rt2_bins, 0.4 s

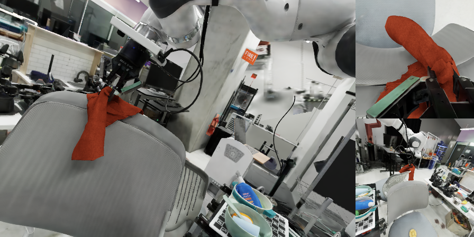R 710 295 373, -2 36 -93, 85 50 17, 21. Camera 293 602 507, 48 -85 -23, -75 -53 40

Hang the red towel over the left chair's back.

0 128 128 128 128 128 128 255
